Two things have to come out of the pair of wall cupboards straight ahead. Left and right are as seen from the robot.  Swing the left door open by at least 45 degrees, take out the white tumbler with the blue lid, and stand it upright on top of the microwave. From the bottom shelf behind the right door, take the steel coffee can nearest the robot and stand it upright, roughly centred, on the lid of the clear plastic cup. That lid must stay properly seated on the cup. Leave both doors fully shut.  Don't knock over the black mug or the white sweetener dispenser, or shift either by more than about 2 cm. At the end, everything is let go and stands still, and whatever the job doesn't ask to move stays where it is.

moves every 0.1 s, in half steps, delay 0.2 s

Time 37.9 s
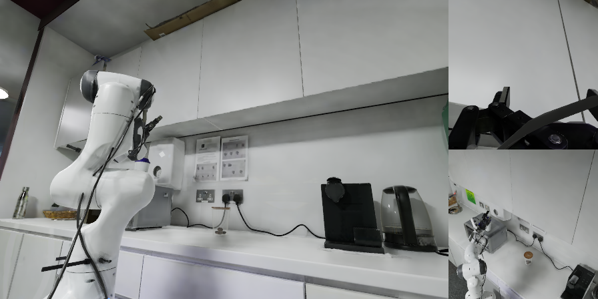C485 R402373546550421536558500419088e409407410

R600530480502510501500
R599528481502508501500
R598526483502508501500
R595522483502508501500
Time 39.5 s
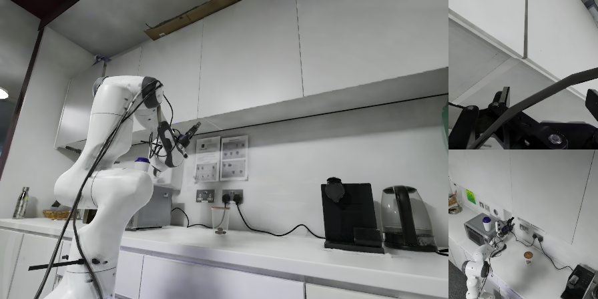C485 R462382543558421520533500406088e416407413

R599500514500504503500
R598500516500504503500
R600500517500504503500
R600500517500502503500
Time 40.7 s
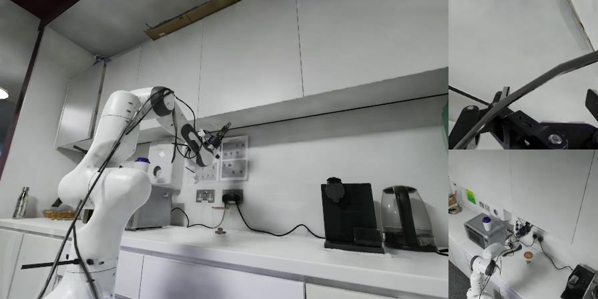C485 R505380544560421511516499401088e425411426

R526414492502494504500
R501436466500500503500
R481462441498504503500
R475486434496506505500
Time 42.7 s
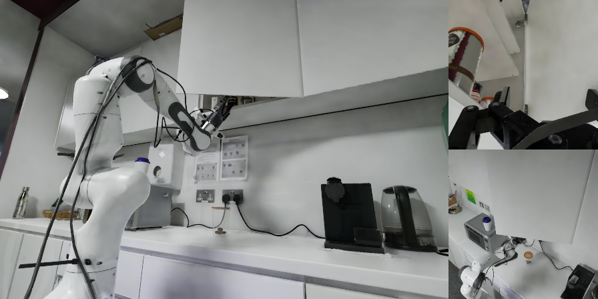C485 R505364492558419487479501402088e416406393

R527514380501522506500
R530514383501522506500
R522514404501516506500e467508461
R525512409502516504500e469508467
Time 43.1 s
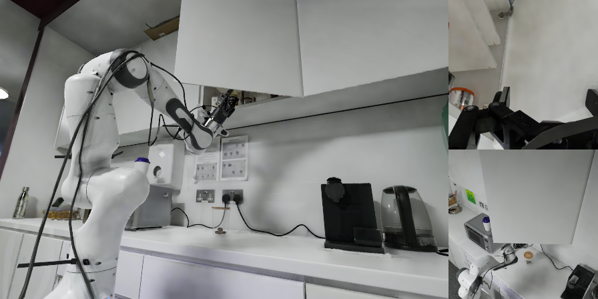C485 R509364478557420480467500405088e413407387

R528512411502518504500
R533512412501518506500
R525512426501514506500
R525512433500512503500
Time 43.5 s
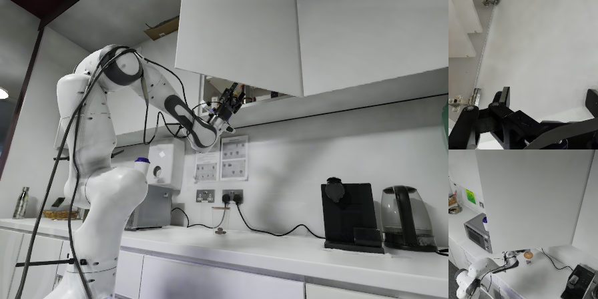C485 R515365465555420474458501409088e411407384

R522510444500510503500
R521510451500510503500
R517508458499508502500
R513506465499506502500
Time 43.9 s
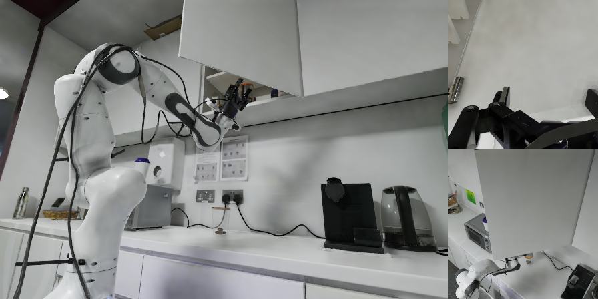C485 R520365456553421470452501412088e410407383

R510504470499506502500
R506504475
R507504478499504502500e484502501
R507502478e486500502
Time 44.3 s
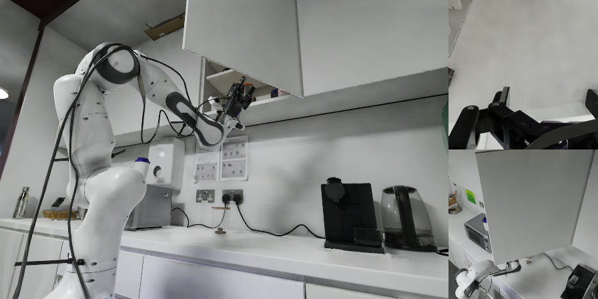C485 R523366452553421467448501415088e410407383

R508504479500504500500
R507504488
R504506495
R501504498
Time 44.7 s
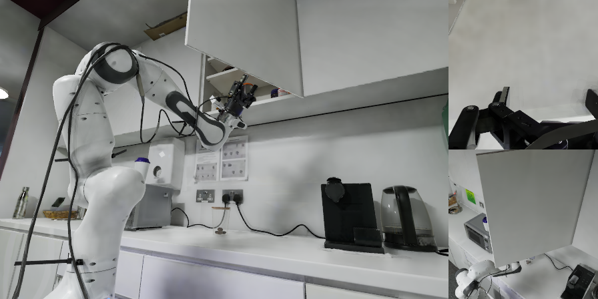C485 R525365449551421466445501416088e410407383

hold
hold
hold
hold
R501504498
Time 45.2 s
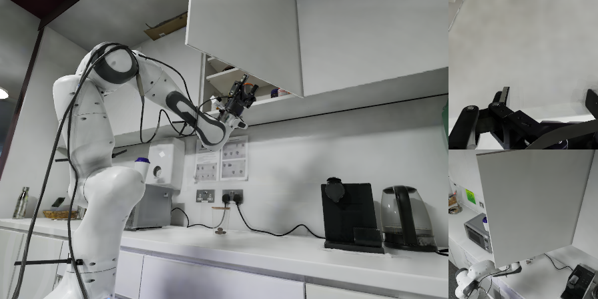C485 R525366448551421466445500417088e410407384

R501506498
R504506498
R502506497
R501506498
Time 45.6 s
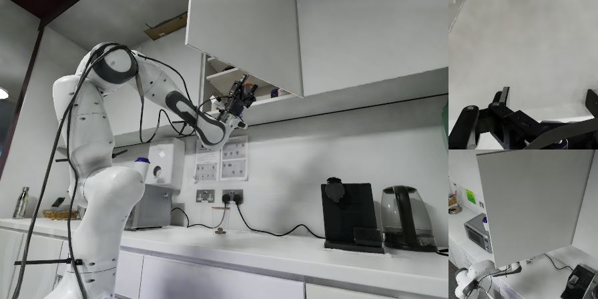C485 R525365448551421466445501416088e409407384

R500504497
hold
hold
hold
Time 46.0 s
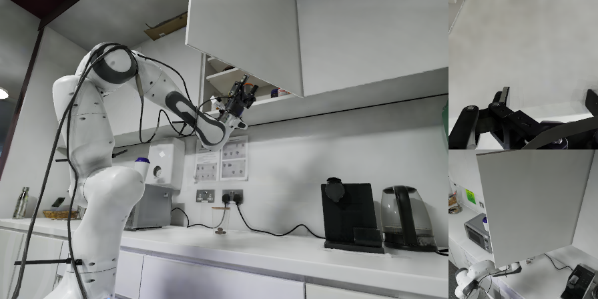C485 R525366449551421466446501416088e409407384

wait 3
R497492528500492507500
R497488558499484514500
R495480581500478520500
R496472592500476523500
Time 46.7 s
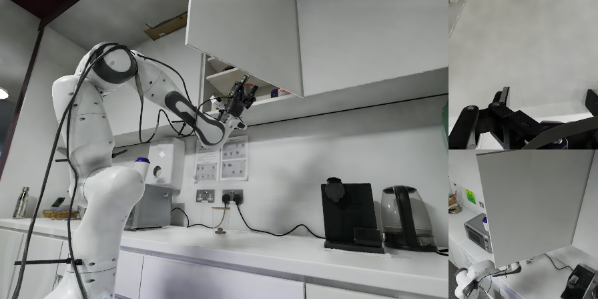C485 R525366450554422467448500415088e409407384

R496468596499478524500
R500466597498478526500
R500468597497478525500
R496466596497478525500
